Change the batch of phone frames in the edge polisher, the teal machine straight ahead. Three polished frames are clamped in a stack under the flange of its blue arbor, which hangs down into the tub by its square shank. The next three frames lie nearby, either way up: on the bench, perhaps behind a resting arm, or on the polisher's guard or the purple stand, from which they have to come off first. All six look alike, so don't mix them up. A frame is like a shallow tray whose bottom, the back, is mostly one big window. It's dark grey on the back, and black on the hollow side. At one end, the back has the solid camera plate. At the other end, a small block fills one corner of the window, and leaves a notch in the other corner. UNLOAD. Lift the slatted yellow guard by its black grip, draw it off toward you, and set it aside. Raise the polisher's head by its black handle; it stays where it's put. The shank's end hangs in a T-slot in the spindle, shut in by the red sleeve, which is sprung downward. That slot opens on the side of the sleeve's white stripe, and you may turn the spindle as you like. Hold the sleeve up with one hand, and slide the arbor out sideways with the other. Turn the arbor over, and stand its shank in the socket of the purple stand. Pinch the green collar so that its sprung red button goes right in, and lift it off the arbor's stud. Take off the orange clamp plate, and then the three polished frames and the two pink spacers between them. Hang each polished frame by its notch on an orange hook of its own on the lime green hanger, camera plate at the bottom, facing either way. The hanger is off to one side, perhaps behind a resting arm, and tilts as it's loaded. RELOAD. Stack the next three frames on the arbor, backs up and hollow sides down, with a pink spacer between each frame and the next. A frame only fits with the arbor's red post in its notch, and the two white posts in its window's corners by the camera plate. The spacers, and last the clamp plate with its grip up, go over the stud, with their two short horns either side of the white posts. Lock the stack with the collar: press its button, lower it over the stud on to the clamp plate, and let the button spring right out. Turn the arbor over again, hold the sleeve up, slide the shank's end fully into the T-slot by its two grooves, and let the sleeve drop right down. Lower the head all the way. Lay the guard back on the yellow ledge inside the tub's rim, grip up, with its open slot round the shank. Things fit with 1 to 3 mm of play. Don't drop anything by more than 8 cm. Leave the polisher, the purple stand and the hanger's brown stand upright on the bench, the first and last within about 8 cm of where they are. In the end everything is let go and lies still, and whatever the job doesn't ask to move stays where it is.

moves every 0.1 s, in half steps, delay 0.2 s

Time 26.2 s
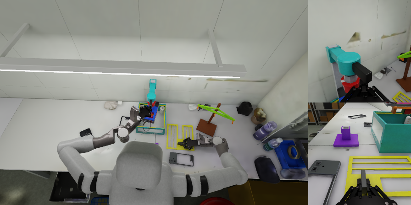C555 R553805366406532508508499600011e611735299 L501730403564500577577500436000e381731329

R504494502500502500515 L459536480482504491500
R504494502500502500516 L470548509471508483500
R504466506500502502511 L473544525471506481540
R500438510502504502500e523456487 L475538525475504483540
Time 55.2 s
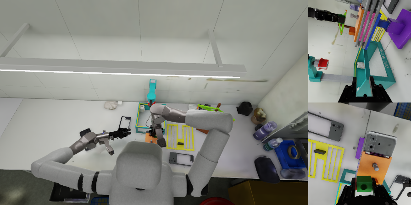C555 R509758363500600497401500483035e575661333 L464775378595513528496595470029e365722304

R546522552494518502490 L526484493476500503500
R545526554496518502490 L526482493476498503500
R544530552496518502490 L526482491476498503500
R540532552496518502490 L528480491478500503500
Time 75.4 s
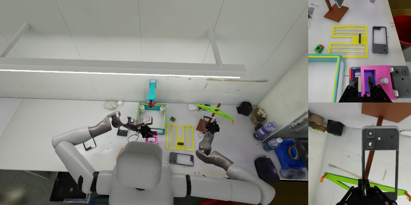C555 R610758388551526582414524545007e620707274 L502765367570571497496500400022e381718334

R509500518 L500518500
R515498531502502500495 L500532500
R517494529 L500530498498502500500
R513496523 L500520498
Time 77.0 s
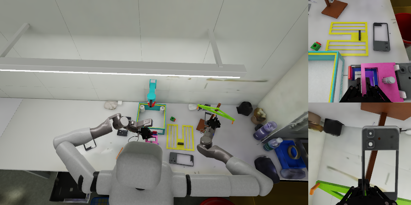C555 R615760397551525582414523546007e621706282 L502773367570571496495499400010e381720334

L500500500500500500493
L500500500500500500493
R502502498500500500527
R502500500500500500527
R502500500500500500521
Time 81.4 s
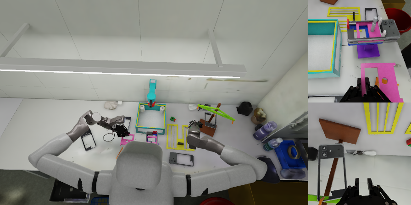C555 R579767393532565569405515529019e619703297 L460773369572568488489494401009e365712311

R458502492488496507500e491500524 L458532500
R445514476480496509500 L448538500
R435508477480494509500 L436548501
R459500490490496504500 L458532500
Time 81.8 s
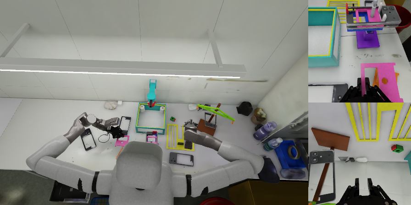C555 R568769390524576560404511525019e617701304 L449780370572568488489494401009e364712308

R459500486488496505500 L458532498500498502493
R445504473480496507500 L448538496
R435500471480494509500 L434548495502498502493
R457500484488496505500e483468527 L456532498
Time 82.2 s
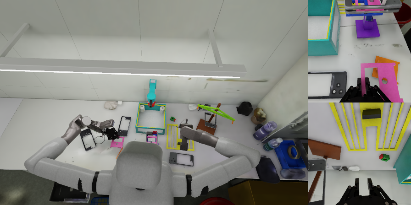C555 R558770385519584551403509521019e614699311 L439787370572568489489495401009e363712305

R459498484488496503500e479460531 L456530494502494502493
R447498474484494505500 L448534492504494502493
R437498471482494507500 L433546489502494506493
R459498482488496503500 L458530494
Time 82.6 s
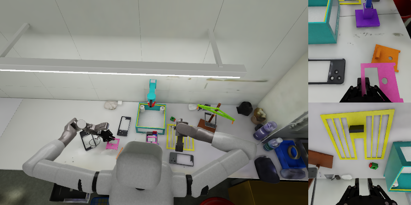C555 R548771380513590541402507517019e610694318 L429793369572569492491498400009e363712303

R457496486486496503500e467456532 L472540495502496502493
R441498477480496505500e456446540 L474558495
R435492479482494505500 L469574487500496502493
R461496488490496502500 L484546493
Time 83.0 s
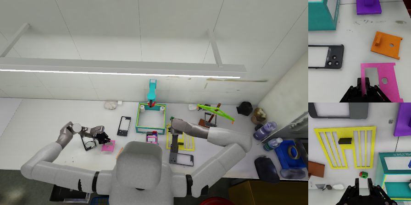C555 R538771375509595531401505514019e605689323 L423800368571570495494500400009e362712301

R457496490488496503500e463466526 L496518494
R441496481478496505500e448456534
R437492485480494503500
R460494492490496502500
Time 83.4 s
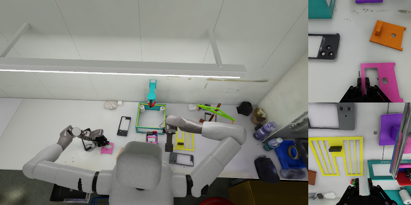C555 R526770370504598517401502510019e596683330 L420807367570571496495500400009e363714302

R466496494490496502500
R465498490488498503500e457462514
R466498494490498502500e451454512
R478496499494498498500
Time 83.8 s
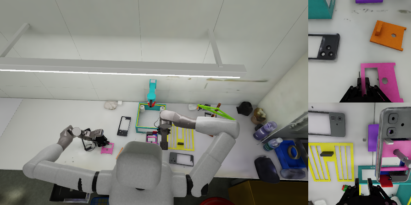C555 R518770368501600509400501508019e590679335 L420808367570571496495500400009e363714302

R482498499494498498500
R484500497494498500500
R484500495494498502500e470470501
R486500495e468464499
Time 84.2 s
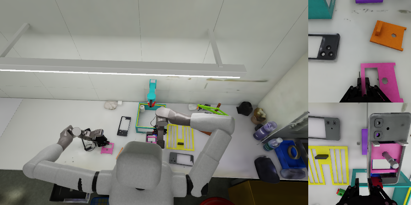C555 R513769368501600504400500507019e582673337 L420808367570571496495500400009e363714302

R492496502498498498500
R488498499494498498500
R492500498
R496502498e490490498
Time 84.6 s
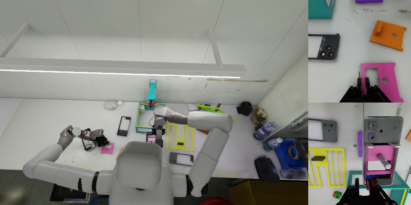C555 R510768367500600500400500505019e578669337 L420808367570571496495500400009e363714302

Re494488496
hold
hold
hold
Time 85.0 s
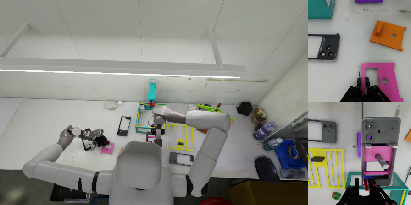C555 R510769367500600499400500505019e576669338 L420808367570571496495500400009e363714302

hold
R500518498 L498500500500500500514
R500538500500498500500 L498498500500500500506
R502542496 L498498500500500500511
R502534496 L498498498500500500505
R500518498 L494482498
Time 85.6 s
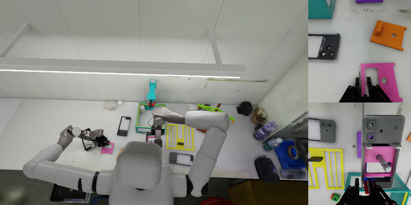C555 R510773367500600500400500504019e576670338 L420807367570571497495500400017e363714302

R500508498 L492472500
L492468504
L494474502
L494478502
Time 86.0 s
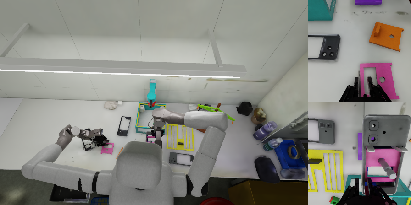C555 R510776367500600499400500504019e575671340 L419804367570571496495500400021e362713301

L496482502
L496482502
L496482500
L496482502
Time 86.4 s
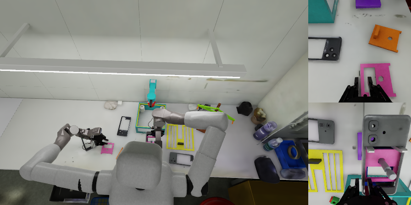C555 R510776367500600499400500504019e575671340 L418800367570571496495500400021e362711299

L496488502
R500500498500500500481 L498492502
R500500498500500500481 L498496500
R500498500500498500491
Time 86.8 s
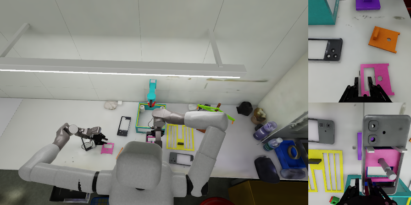C555 R510776367500600499400500504009e575671340 L418798367570571496495500400021e361711299

R500498500500500500495
R500498500500500500495
R500498502500500500495
hold
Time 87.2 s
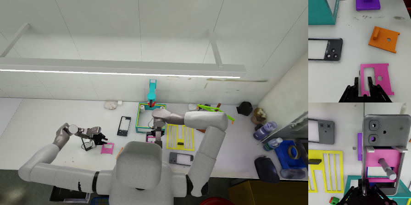C555 R510776367500600499400500504006e575671340 L418798367570571497495500400021e361711299

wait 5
R500478500
R500456500
R498444504
R500444504
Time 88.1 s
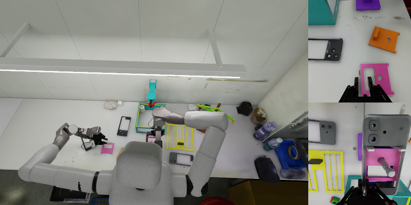C555 R510772366500600498400500504006e576670338 L418798367570571497495500400021e361711298

R500444504
R500444504e495456472
R498466504e491466478
R502488508
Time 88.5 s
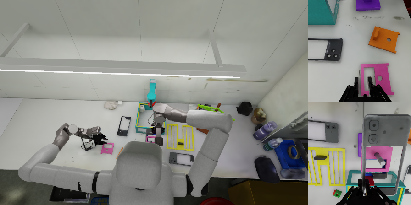C555 R510763366500600498400500504006e577666335 L418798367570571497495500400021e361711298

hold
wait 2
R527492513510498500495 L528492503498502502500
R553484526522498499495 L554482506496504502500
R567480527526498499495 L574474509496506500500
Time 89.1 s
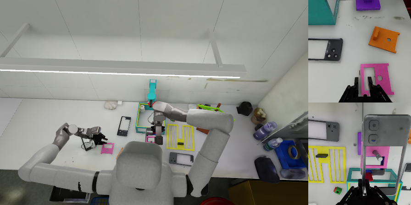C555 R511759367500600500400500503006e577662333 L418798367570571496496499400021e361711299

R543488514514498499495 L548484506
R541494514514500501495 L546482504
R555494526520500499495 L556478505498502500500
R567494527522502499495 L572472507
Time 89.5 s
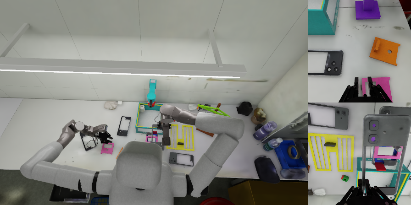C555 R521757372501599515400501502006e586661326 L428795368569572493494496400021e362711301

R543496516514502501495 L550480508
R543500516514504501495 L548480506
R557502525520504499495e555542471 L556476505
R567506525520504499495e565556467 L570468505500504498500
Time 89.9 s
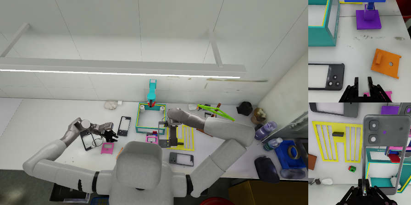C555 R533756378502596529400501502006e596665318 L440790369569572492493495400021e363712305

R541508512510502502495 L546478504
R541510512510504500495 L546478506
R557510521518506497495 L556474505502498498500
R565512521518506499495e550566462 L572466503
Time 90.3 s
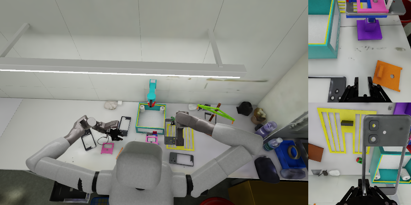C555 R544756384504591541400502504006e605673312 L450786370569572491493494400021e364713308

R541510512510504500495e537558474 L546478500
R542516508510506500495 L546480500504502498500
R555516516518506497495 L556476503504498498500
R567520517518508497495 L570468499
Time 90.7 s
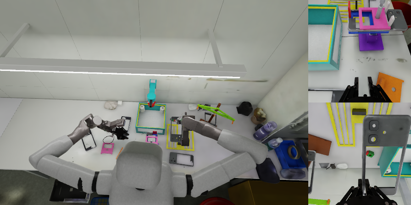C555 R554757388507586550400504508006e612681307 L459781370570571492493495400021e365713311

R542516506510506500495e523550469 L548478500504502498500
R544516504510506500495e521556467 L548480498
R556518509516508497495 L558480497504498500500
R568522509516510495495 L572474495e519520531
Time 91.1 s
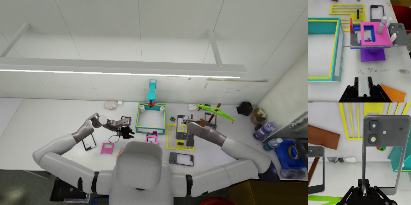C555 R566759392512578561401505513006e617691299 L471777370571571494494497400021e368715316

R544518502510506498495 L548482496e515518519
R544516498510506498495e508538462 L550486496502500498500
R560514501518508493495 L560486495
R572520499518510493495 L575480487
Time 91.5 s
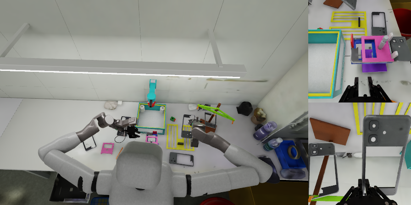C555 R576761394517572567402507518006e620698292 L480773370571571496495499400021e371717321

R544518494510506496495 L550486494
R548514492510508494495 L550488494
R562508493518508491495 L562490495
R573514487520510491495 L578486488502502500500
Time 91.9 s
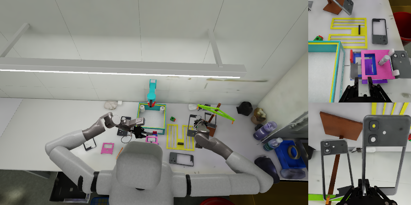C555 R589763395526561575404511524006e621705282 L492771368571571496496499400021e376719328

R543514488510506496495 L548490492
R545510484510506494495 L518492497
R559500483518506489495 L502498504
R571508475518508489495e494496454 L502498502
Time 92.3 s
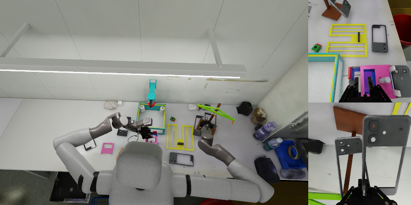C555 R599763394532551580405513529006e620709274 L502769367571571496495499400021e381721333

R571504471518508489495e494486456
R568506463517508485495
R568502463517508487495
R564498461515506487495
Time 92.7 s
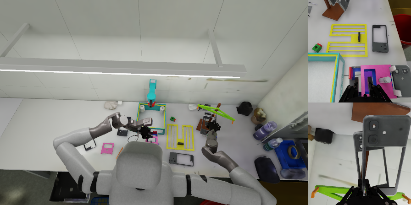C555 R612761391539535585408516535006e619709265 L502769367571571496495499400021e381721333

R566490459517506485495
R560492459517506487495e493480474
R539498472510504492495e498478492
R529500475506502492495
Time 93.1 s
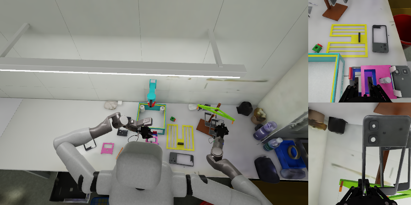C555 R625758384545518588411520542006e617709257 L502769367571571496495499400021e381721333

R527490477510500492495
R531494475508502494495
R525496479506502496495
R517496483506502496495e502482504
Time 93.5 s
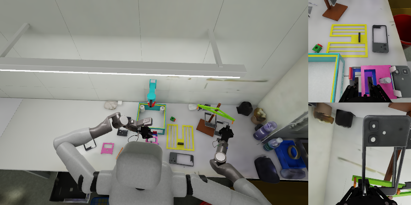C555 R632756379547508588413522544006e616706255 L502769367571571496495499400021e381721333

R515498487e504480508
R510502490502500496495
R512498489
R512498489504500498495
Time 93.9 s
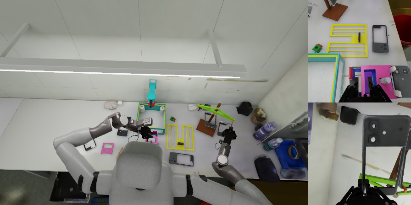C555 R635755377548503588414523546006e616704254 L502769367571571496495499400021e381721333

R514496489504500496495
R510500492
R504502496e502490506
Re502490508
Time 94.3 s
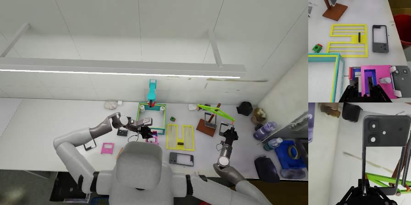C555 R637754375548501588414524546006e616703254 L502769367571571496495499400021e381721333

hold
hold
hold
hold
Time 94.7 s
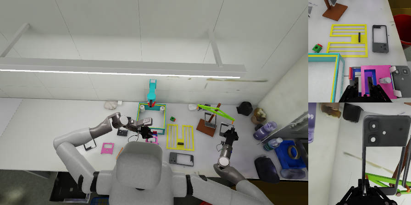C555 R637754375548501588415524546006e616702255 L502769367571571496495499400021e381722333

R511500518 L500520500
R522500537502500500495 L500538500
R522498547 L500542498
R520498545 L500534498
R507514528 L500518500
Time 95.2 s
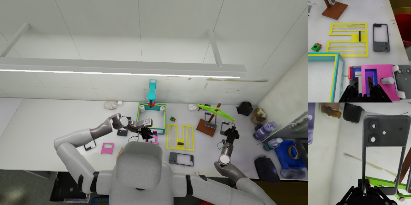C555 R641755380548501588415524547006e617703259 L502774367571571496495500400021e382723333

R497528512 L498508500
R488538507 L498502500500502500480
R486536507 L498502500500502502480
R486532507 L498502502500500502490
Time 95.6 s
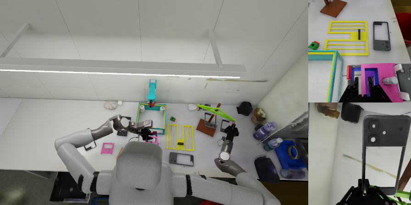C555 R642759384548499588415523547006e619705266 L502776367571570496494499400011e382724333

R490520502 L500502502500500500493
R490516502 L498502502500500500493
R492516502 L498502500500500500493
R490518504
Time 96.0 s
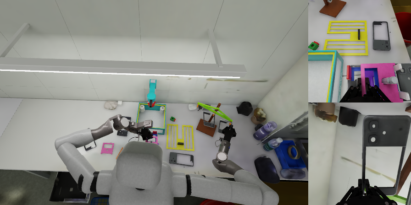C555 R640763385548500588415523547006e620705271 L502776367571571496494499400008e382724333

R490516504
R490516504
R490516502
R494512502
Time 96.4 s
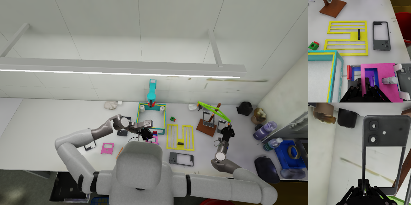C555 R638765386548499588415523547006e620706274 L502776367571571496494499400008e382724333

R496506500
hold
R498504498500500500527
R498504498500500500527
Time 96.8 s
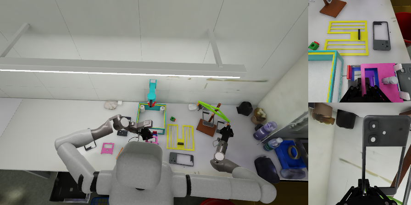C555 R638767386548500588415523546006e621706276 L502776367571571496494500400008e382724333

R498504500498500500520
hold
hold
hold
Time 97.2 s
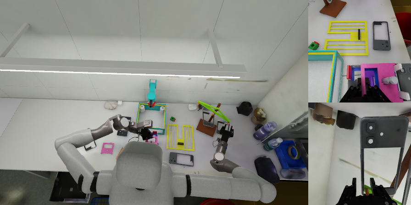C555 R637767386548500588415524547031e621706276 L502776367571571496494500400008e382723333

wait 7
L500484500
L500468500
L502422502
L504384506
L506412508506502498493
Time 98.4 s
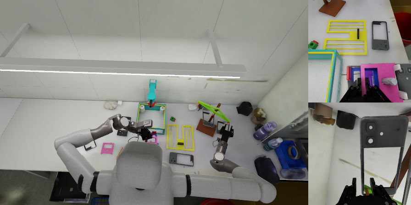C555 R637767386548500588415524547031e621706276 L501771366569572494495497400008e382722333

L506460508506500498493
L506488502
L506488502
L506490502
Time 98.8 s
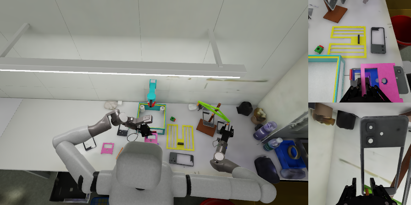C555 R637767386548500588415524547031e621706276 L501761367570572495495498400009e382718334

L506490502
L504492502
L502494502
L502496500
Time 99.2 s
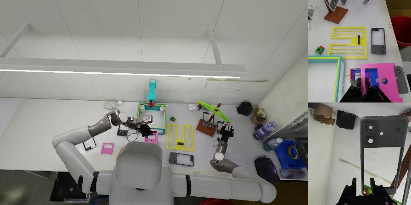C555 R637767386548500588415524547031e621706276 L502761367570571495495499400009e382718334

hold
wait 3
R485500473 L478492509498498500493
R470500447 L459484516496498498493
R471508445 L455484522
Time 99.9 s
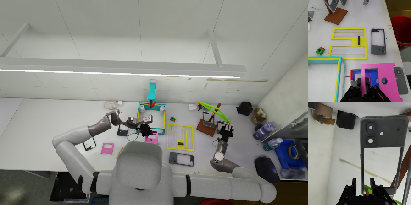C555 R636766385548499588415524547031e620706275 L501760367570571495494498400008e380718333

R471510477493504512500 L447496526498494498493
R468510503489506521500 L435506527496492498493
R461500518493506522500e500496506 L425514531496490500493
R476498511497504512500e502496510 L453512518496494500493
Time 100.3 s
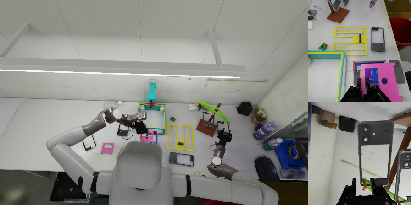C555 R631768378550506587415521548031e620705270 L493757370572569495496497400008e376716329

R473504513493502512506 L455516518496494500493
R473510517489506519506 L441520521496494500493
R461500528491506522500 L425526527496490502493
R473496519497502512500 L453518516498492502493
